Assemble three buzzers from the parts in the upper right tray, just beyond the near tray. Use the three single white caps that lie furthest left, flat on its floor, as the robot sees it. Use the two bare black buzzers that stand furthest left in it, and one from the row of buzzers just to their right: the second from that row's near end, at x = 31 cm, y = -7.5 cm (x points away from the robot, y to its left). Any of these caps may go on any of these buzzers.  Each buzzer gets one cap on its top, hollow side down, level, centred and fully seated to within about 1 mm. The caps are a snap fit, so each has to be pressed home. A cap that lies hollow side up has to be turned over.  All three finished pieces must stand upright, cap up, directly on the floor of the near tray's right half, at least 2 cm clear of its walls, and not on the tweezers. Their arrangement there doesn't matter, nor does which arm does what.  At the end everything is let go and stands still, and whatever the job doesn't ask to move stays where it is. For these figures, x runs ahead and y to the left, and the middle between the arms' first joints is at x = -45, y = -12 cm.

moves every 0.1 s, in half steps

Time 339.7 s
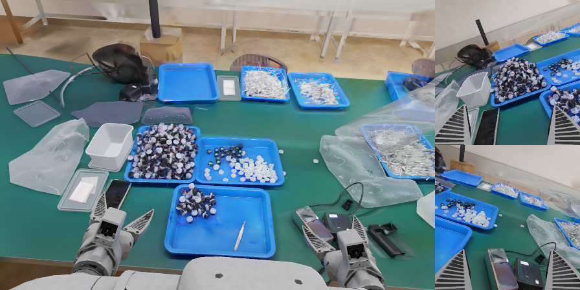C541 R581665370504539592595471509119e550626210 L449660376500537593595529488119e394601239

L515512523496500498472
L532524547490498496472
L541516562490500496490
L528496551
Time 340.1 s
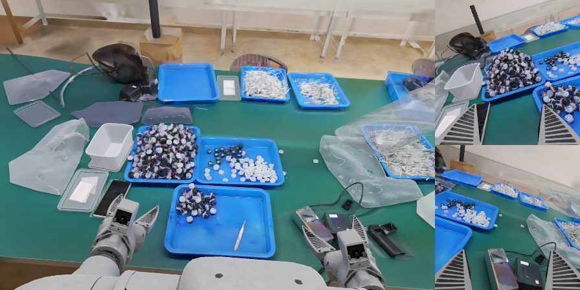C541 R581665370504539592595471509119e550626210 L454665383501544590596525487091e392615251

L526496551498500500473
L533520553492498496472
L533508571494500498489
L519500555
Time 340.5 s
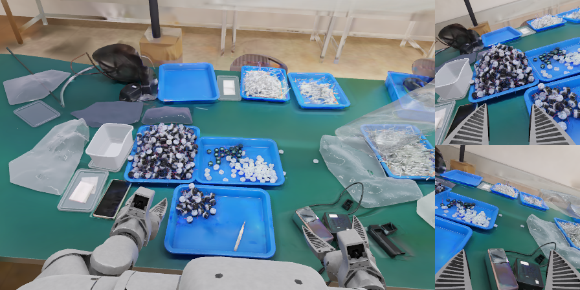C541 R581665370504539592595471509119e550626210 L461671390502551586596522485062e394628265

L519496557498498498473e539576558
L531518555490498494472e557594567
L533512567492498494489
L520502551
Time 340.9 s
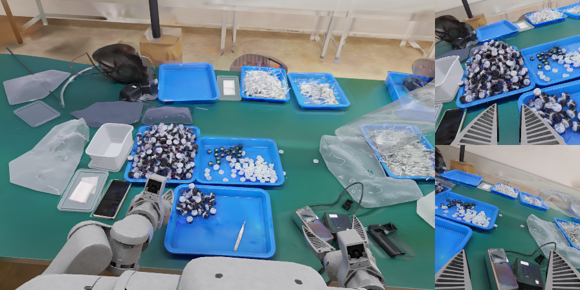C541 R581665370504539592595471509119e550626210 L467674402502555583597519485033e404644280

L522504549496498496496
L532520551490498496500e561552571
L537518562490498496500e578556576
L528510545494498494500
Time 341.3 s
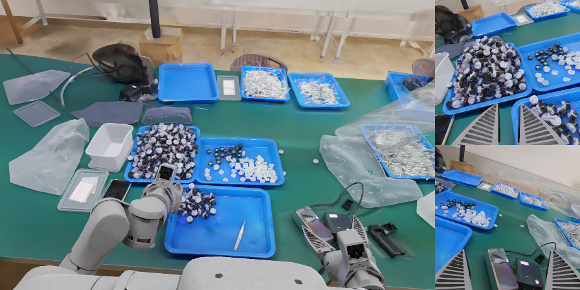C541 R581665370504539592595471509119e550626210 L472678411502560580598516485028e415653293

L530510543494498494500
L536522550490500494500
L541522560488498495500
L526512543494498496500e540508546
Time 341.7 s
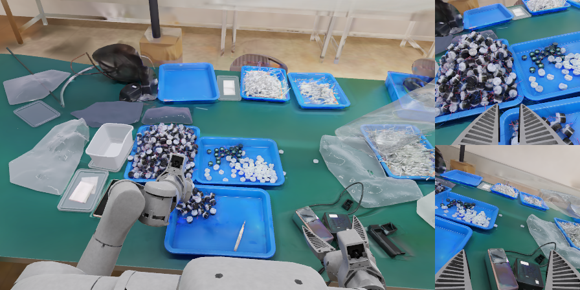C541 R581665370504539592595471509119e550626210 L479682421504565575598511485028e427658304

L526512541492498498500
L532522551488498497500
L535524558488498497500
L526512541492498498500
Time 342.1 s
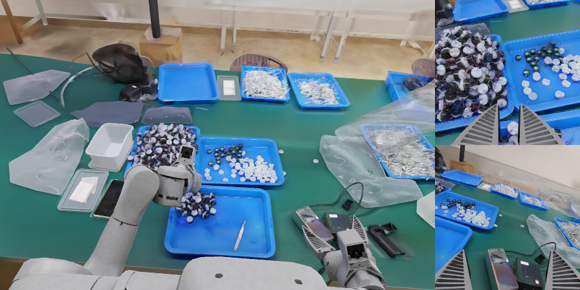C541 R581665370504539592595471509119e550626210 L486687430506570571599507485028e434656314

L524512541492498498500
L530522551488498499500
L533522557490498498500
L524512541494498498500
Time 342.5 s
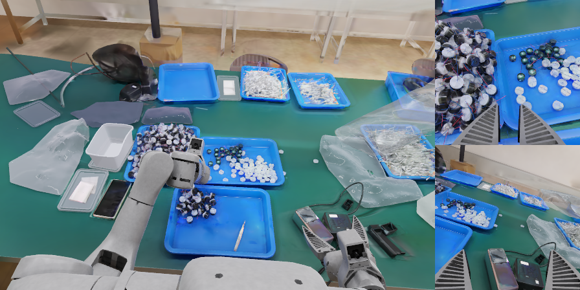C541 R581665370504539592595471509119e550626210 L491692439506575566599505485028e439653325

L520510535494498496500
L522516533494500496500
L517514529494500496500
L511510524
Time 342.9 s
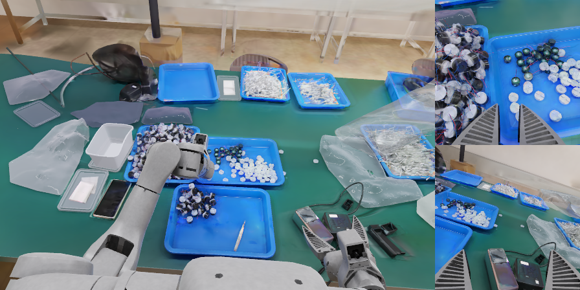C541 R581665370504539592595471509119e550626210 L495695444508578562599502485028e441649331

L511508522498498498500
L509506518
L507504514498498500500
L506504510496500500500
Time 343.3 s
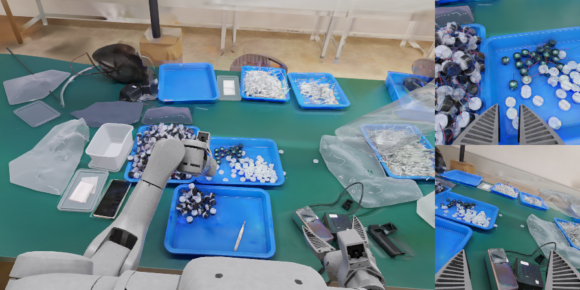C541 R581665370504539592595471509119e550626210 L497697447508579561599501486028e443647334

L504504510
L504504510
L504504510498500498500
L502504510
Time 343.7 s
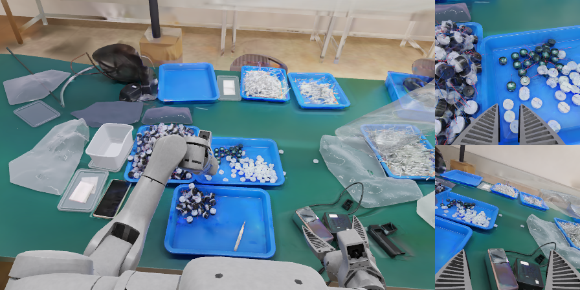C541 R581665370504539592595471509119e550626210 L498698449508580560599500486028e443646336

L500502506
Le492494506
Le492494504
L496498504
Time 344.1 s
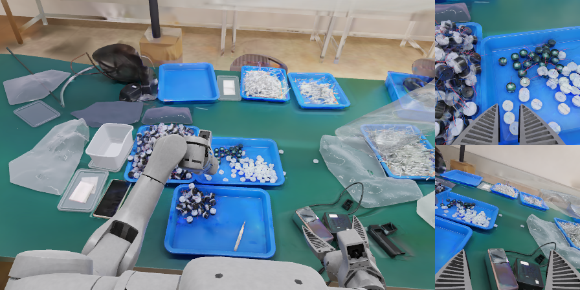C541 R581665370504539592595471509119e550626210 L498698449508580560599500486028e442645337

hold
hold
hold
L500504500500498500495
L500508500500498500495
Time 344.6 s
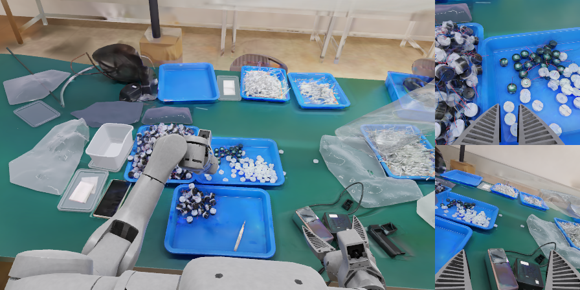C541 R581665370504539592595471509119e550626210 L498698450508580560599500487024e443645337

L502510498
L500510500
L498512500
L496510500
